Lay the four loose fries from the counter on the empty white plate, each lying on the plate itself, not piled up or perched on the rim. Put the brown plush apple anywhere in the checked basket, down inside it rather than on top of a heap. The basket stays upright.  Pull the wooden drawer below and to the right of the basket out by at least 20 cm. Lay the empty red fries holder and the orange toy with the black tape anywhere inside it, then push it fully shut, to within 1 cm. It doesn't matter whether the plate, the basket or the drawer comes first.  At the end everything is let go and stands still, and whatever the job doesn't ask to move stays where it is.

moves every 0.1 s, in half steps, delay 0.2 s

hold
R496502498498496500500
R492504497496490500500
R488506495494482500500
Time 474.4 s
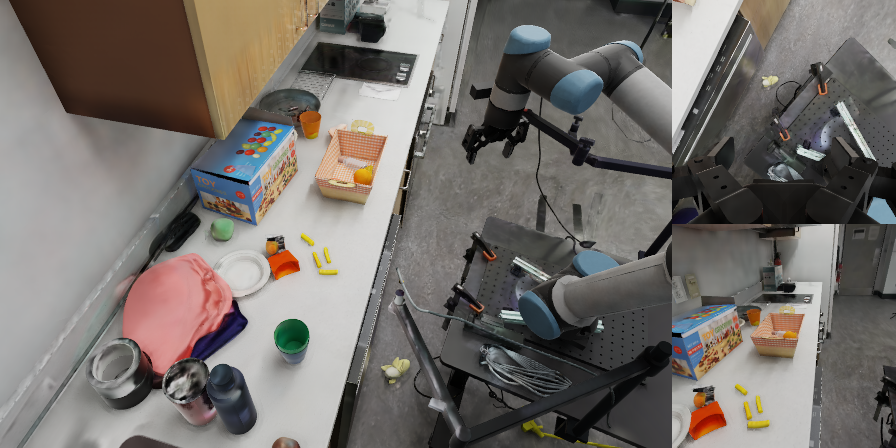C547 R585669458499600503597500524085

R485506491494478502500
R481508489492474502500
R477510485490468503500
R473514484488462503500
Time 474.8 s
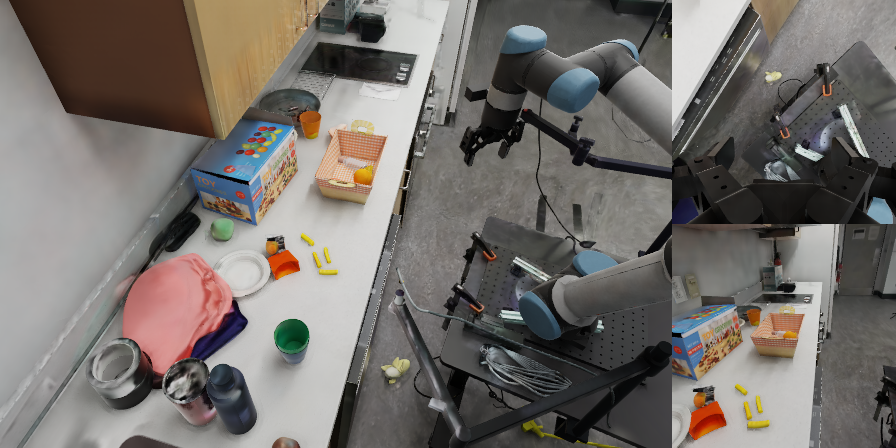C547 R583669457498600500594501534085

R471514482488458505500
R469514480486456507500
R467514478484454507500
R462514474485450509500
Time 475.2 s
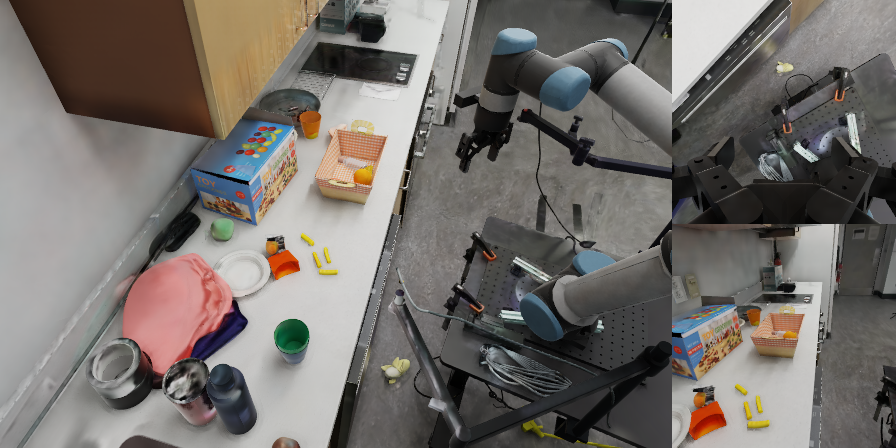C547 R578671455497600493583506555085

R460514474485446511500
R460514472485444513500
R460514470483442513500
R458514469483442515500
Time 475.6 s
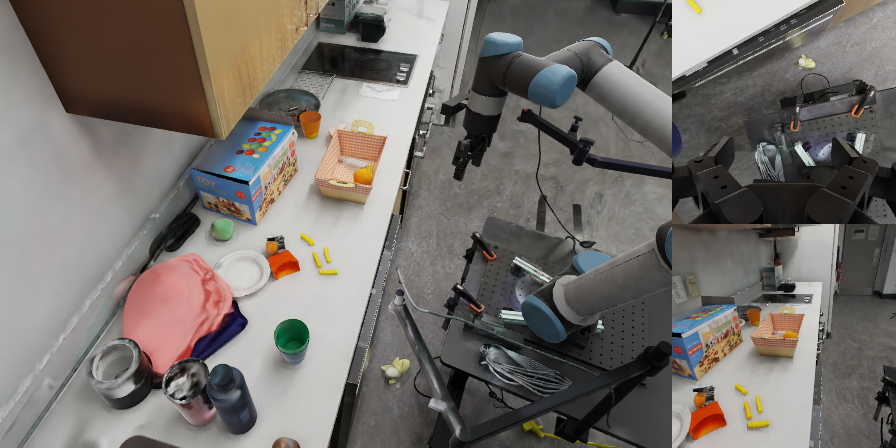C547 R572673451494598483561517577085

R456514467483440517500
R456514467483440521500
R456514465483440523500
R458512465482440525500
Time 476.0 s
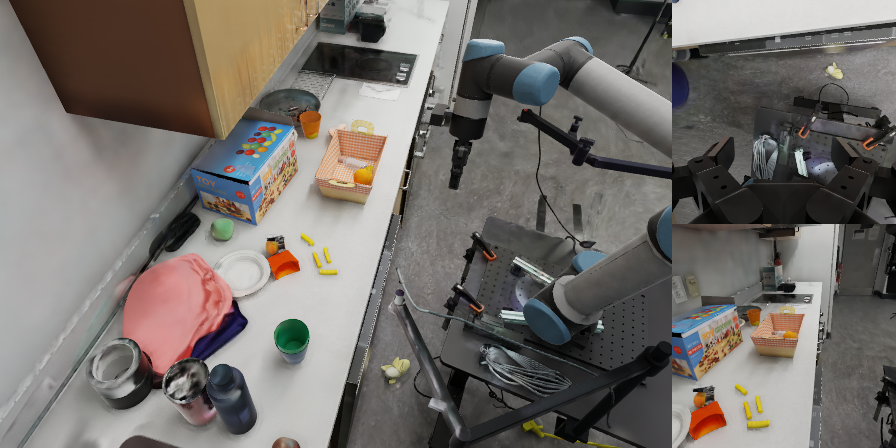C547 R564676445493595471528530591085

R456512465482440525500
R458510465482442527500
R456510463484444529500
R458510463484444531500
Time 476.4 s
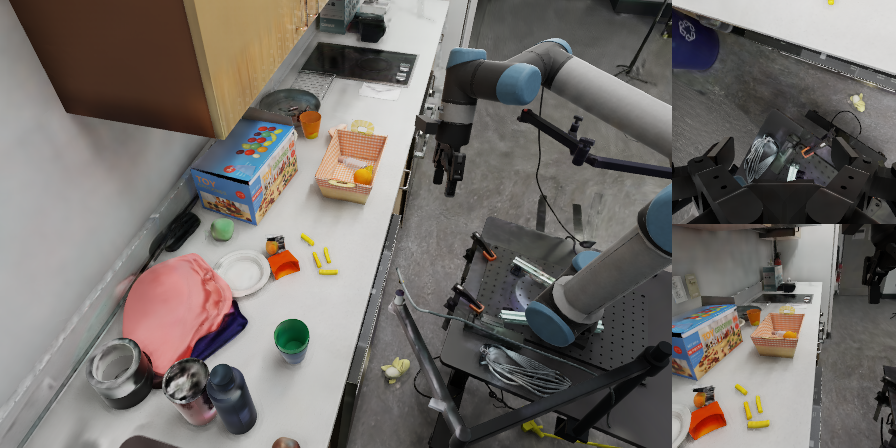C547 R556678440492590458487541590085

R458510463484446531500
R460510464484448531500
R460508464484452531500
R462508466484454533500
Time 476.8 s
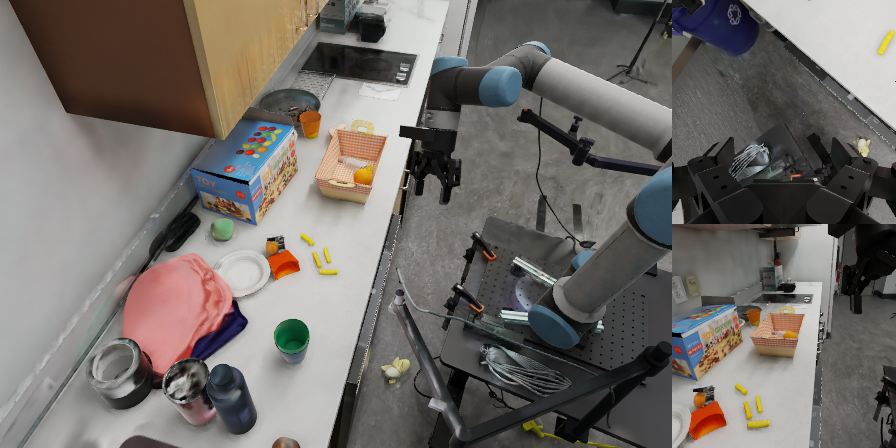C547 R548679433491584447450543575085

R462506466484456533500
R464508466486458533500
R464506468486460533500
R468506470486466531500
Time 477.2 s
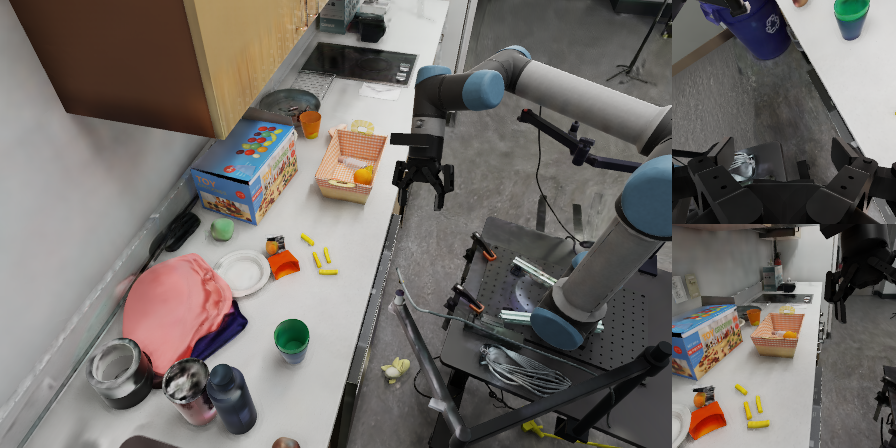C547 R541681428491577437423535553085

R470506472488468531500
R472506474490472529500
R474506476490472527500
R477504477490476525500
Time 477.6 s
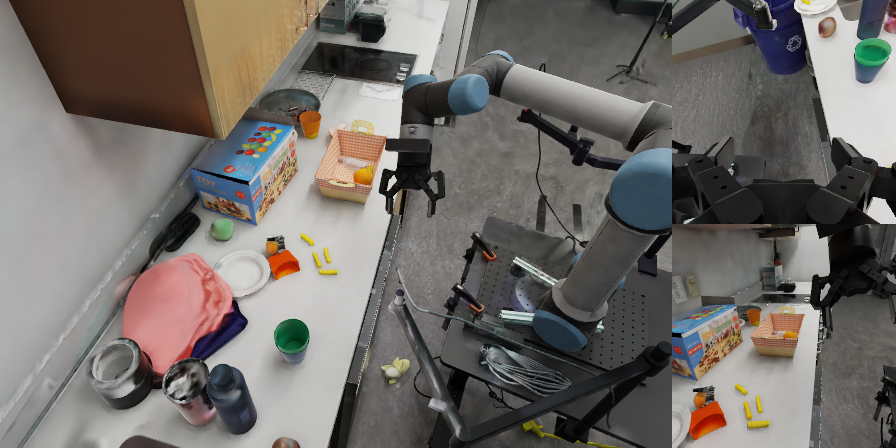C547 R536682423491570429408521532085

R479504479491480523500
R481504483493484518500
R485504485493486514500
R487504487495488512500
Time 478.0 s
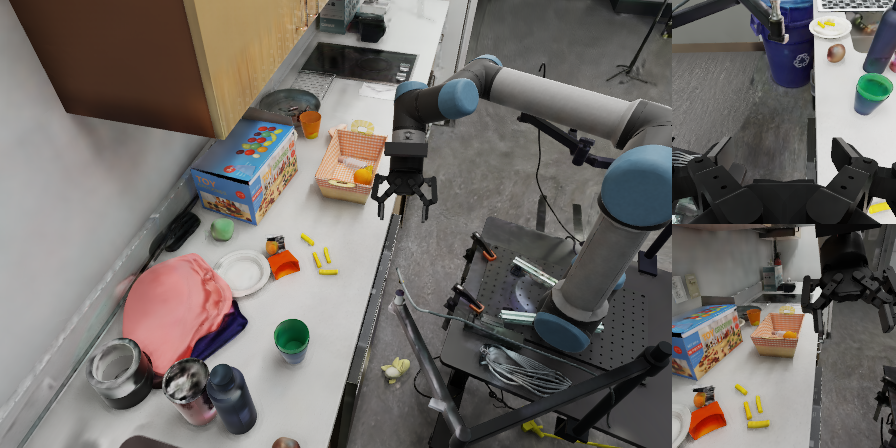C547 R531682419491565424402507518085

R491502491495492510500
R494502494496496506500
R498502496
hold
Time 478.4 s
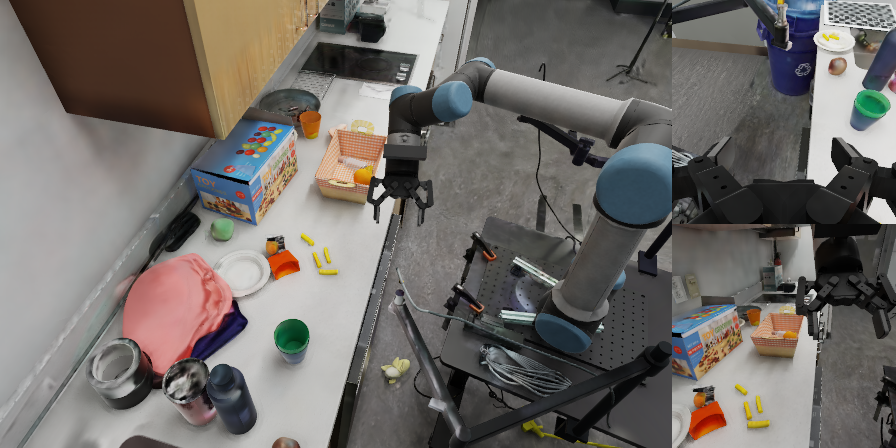C547 R529683417492562422401500511085

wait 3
R498504498
R490510497502500500500
R476518496504502500500
R459528493506504500500
R447536489506506500500
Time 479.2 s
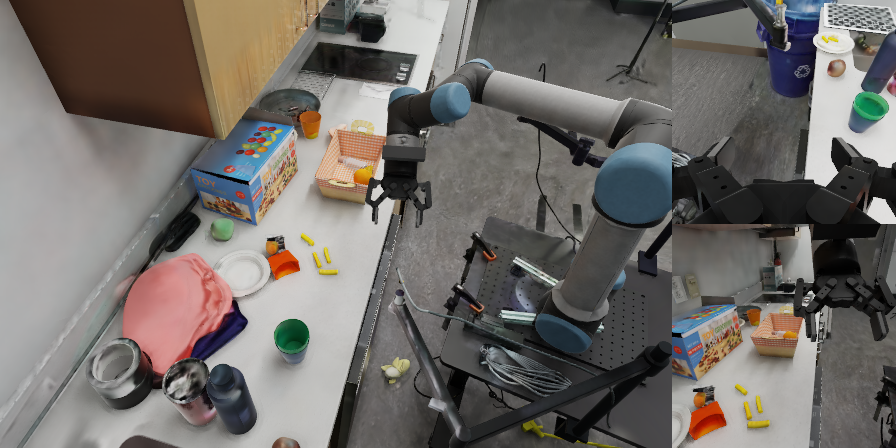C547 R528683417491562422401500511085

R435542482506508500500
R426546477508508500500
R418550469508510501500
R413554459506510502500
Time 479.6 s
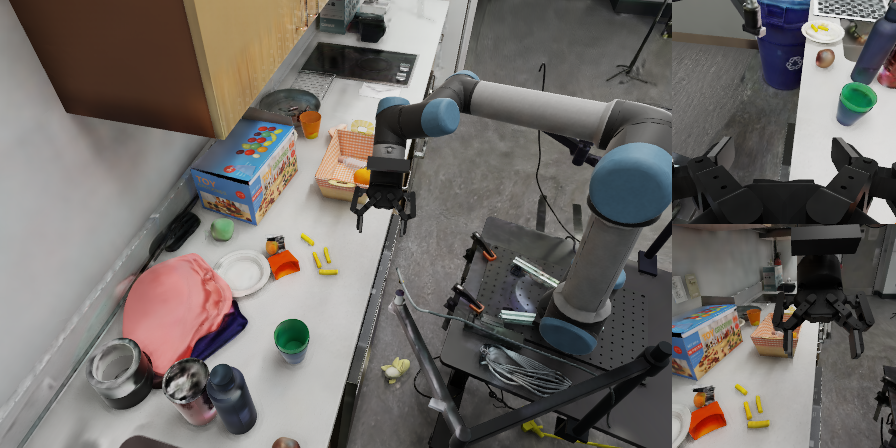C547 R520689415489565425401499514085

R409554450504512504500
R406554438502512504500
R407552428502512506500
R413550417500512506500
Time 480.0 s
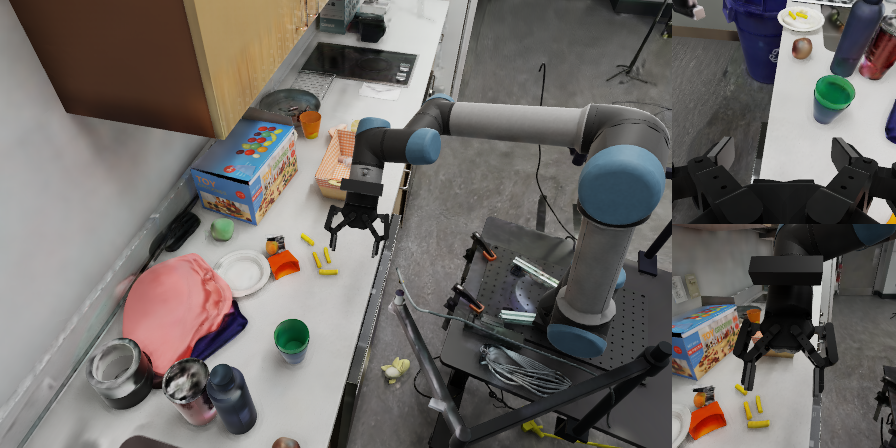C547 R502699407482568429402496521085

R418546407498512506500
R426544398494512506500
R435540390492510506500
R447536383490508507500
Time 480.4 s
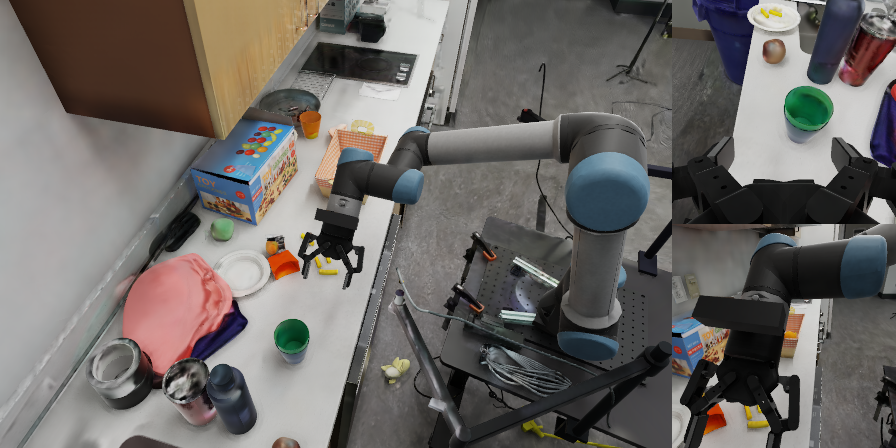C547 R488707395475567431404492527085

R456530380488506507500
R468528380486506507500
R481526383486504505500
R491522384486502505500
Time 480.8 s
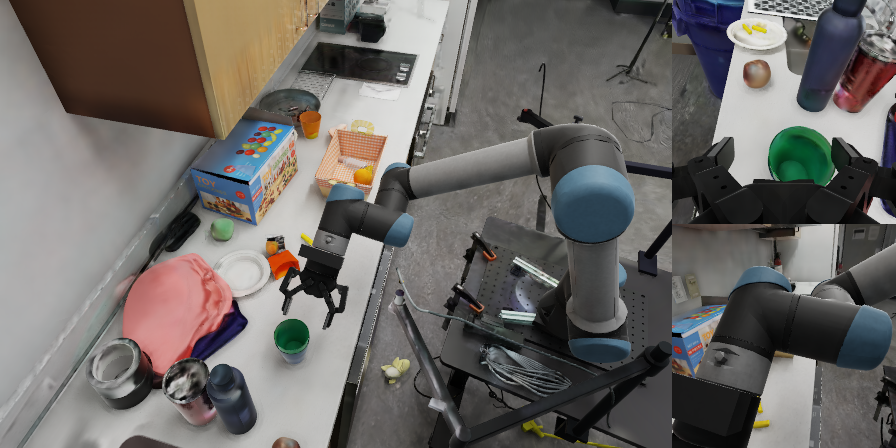C547 R477713374468562429406489533085

R499518392486500503500
R506516399486500503500
R511516413488500501500
R513514425488500501500
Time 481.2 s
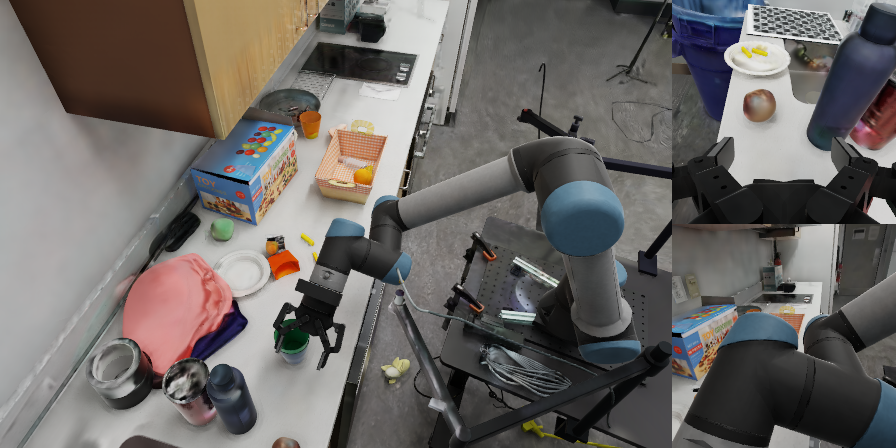C547 R474717351464554424407489536085

R514510439490500501500
R513508455492498500500
R508506473
R503504488
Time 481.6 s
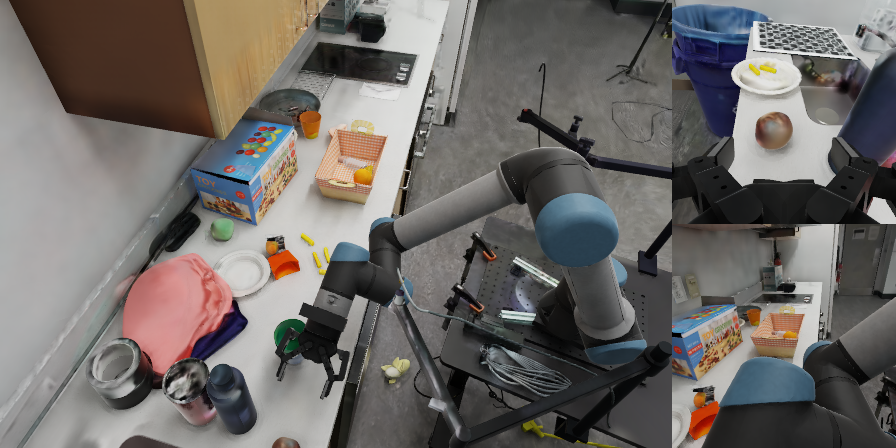C547 R476718338464548420407490536085

R502502496
hold
hold
hold
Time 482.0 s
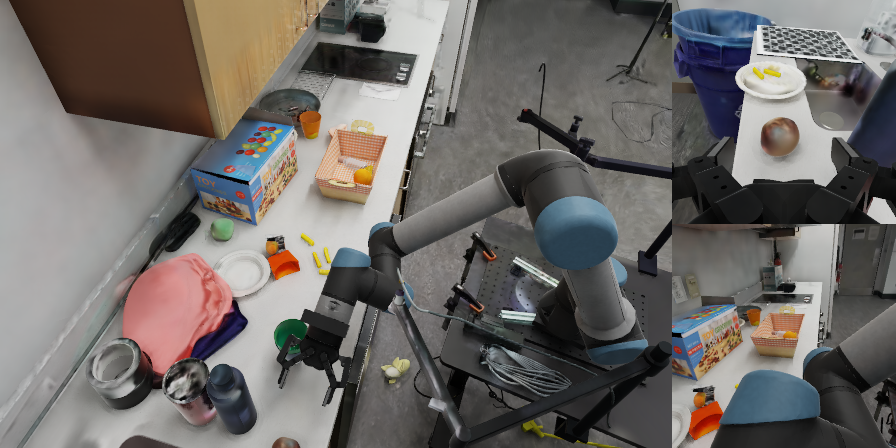C547 R477719335465547419407491535085

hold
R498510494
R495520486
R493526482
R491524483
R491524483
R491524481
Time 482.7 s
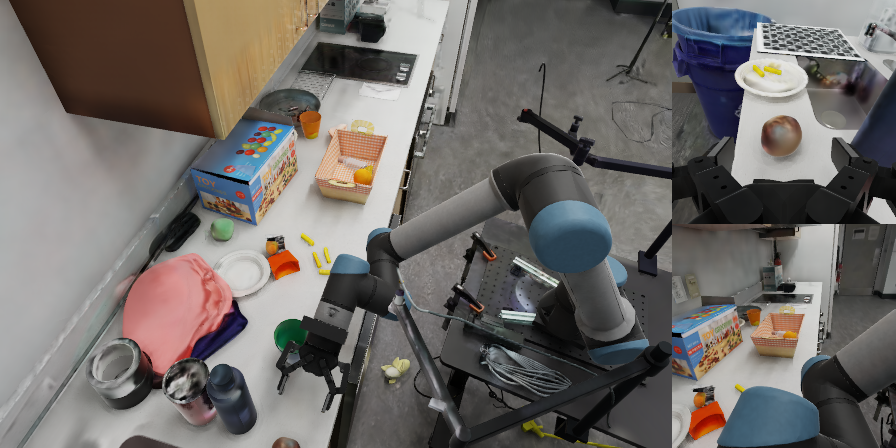C547 R477722334465547419407491535085

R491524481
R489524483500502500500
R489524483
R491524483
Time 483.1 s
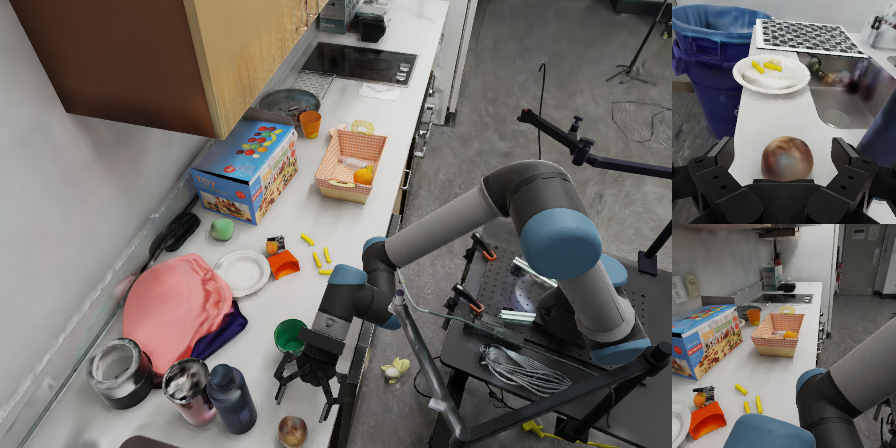C547 R475727330465547419407491536085

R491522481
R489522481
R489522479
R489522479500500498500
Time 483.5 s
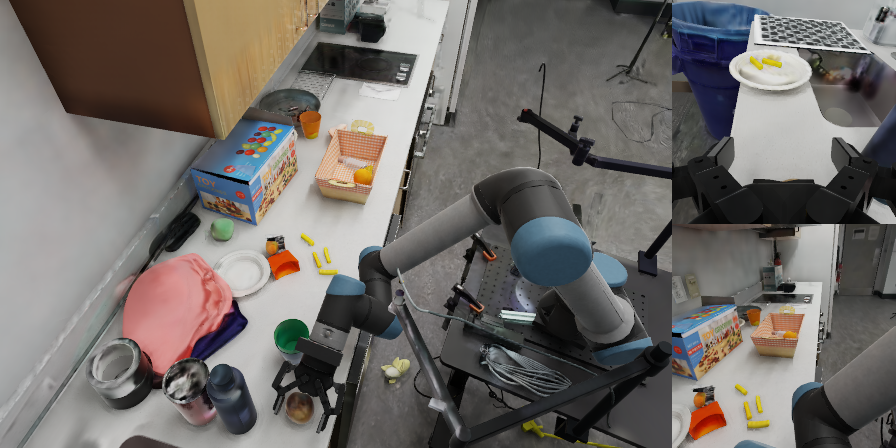C547 R474731327464547419407491536085

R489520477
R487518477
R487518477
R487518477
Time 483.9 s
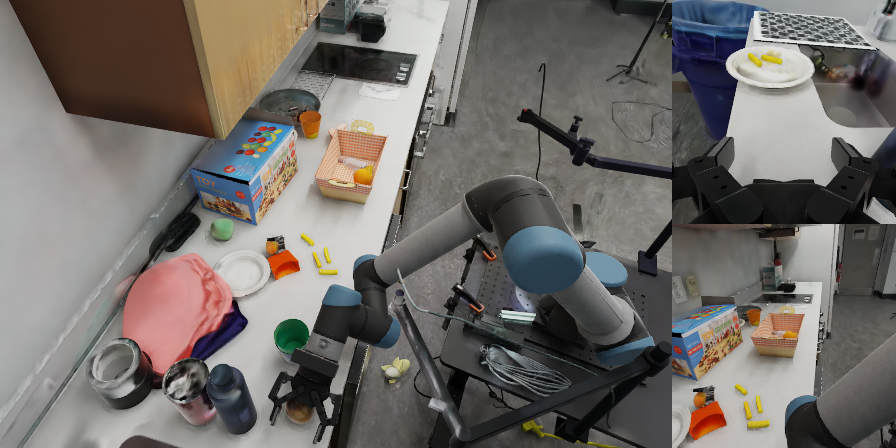C547 R472735323465547419407492536085

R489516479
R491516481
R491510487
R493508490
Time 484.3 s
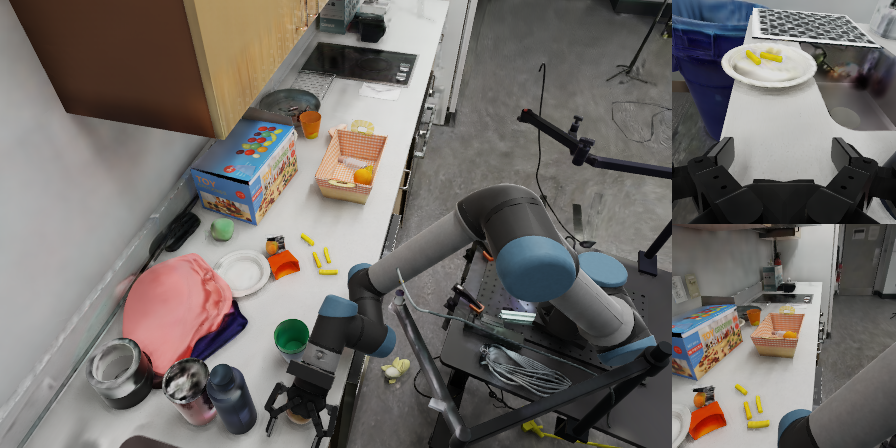C547 R470738319465547419407492536085

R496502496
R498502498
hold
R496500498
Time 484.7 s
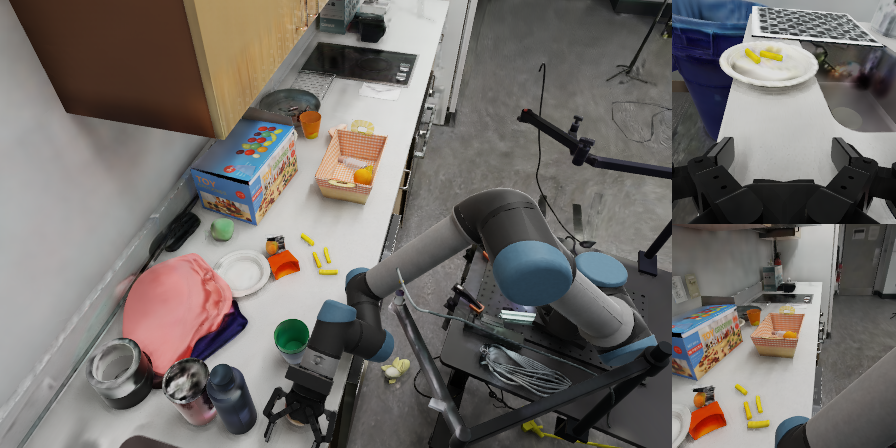C547 R469740317465547419407492536085

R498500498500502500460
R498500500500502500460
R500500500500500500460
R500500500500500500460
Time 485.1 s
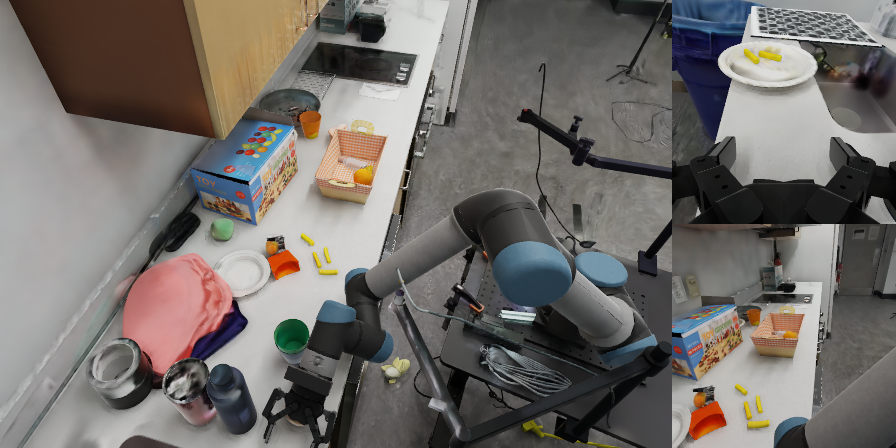C547 R469740317464547419407492537075

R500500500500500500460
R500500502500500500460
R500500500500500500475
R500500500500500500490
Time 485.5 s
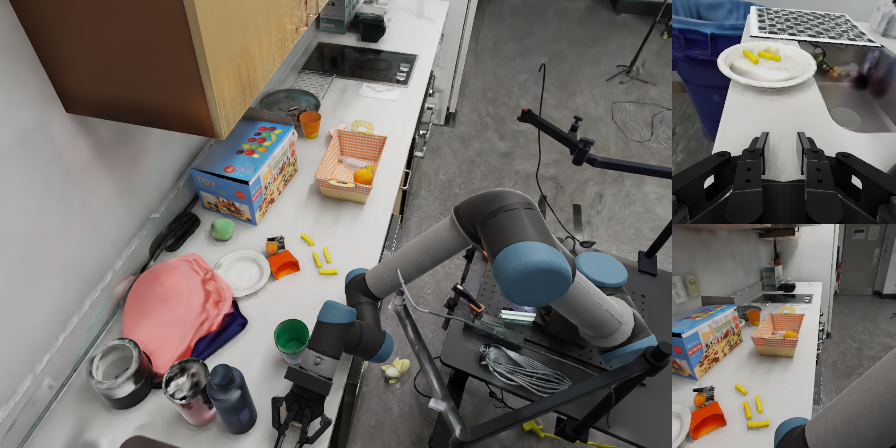C547 R469740317464547420407492537018

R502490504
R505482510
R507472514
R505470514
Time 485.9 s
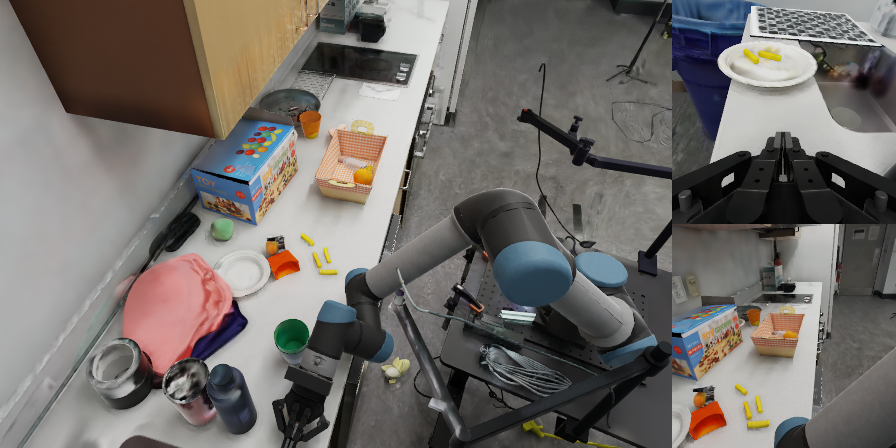C547 R469739317464547420407492537001

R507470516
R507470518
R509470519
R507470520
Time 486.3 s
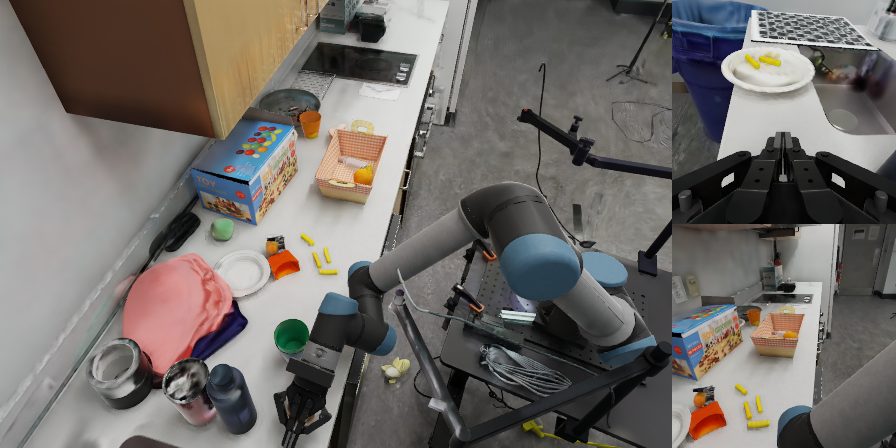C547 R470735319464547420407492537001

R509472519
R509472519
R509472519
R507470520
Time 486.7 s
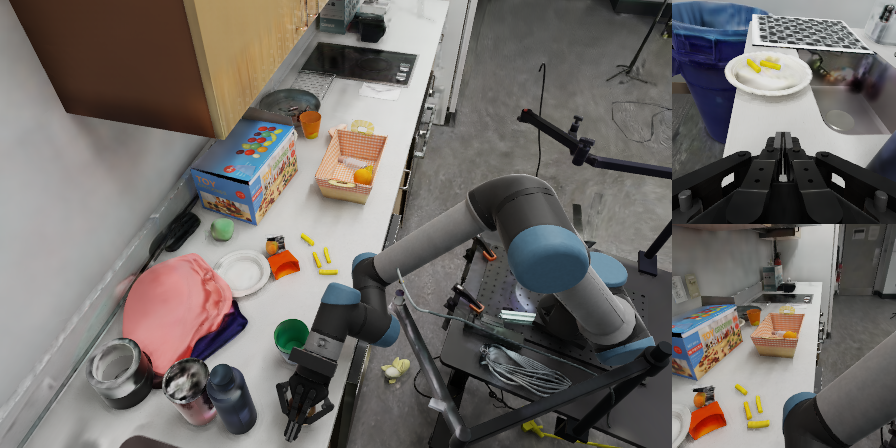C547 R472731322464547420407492537001

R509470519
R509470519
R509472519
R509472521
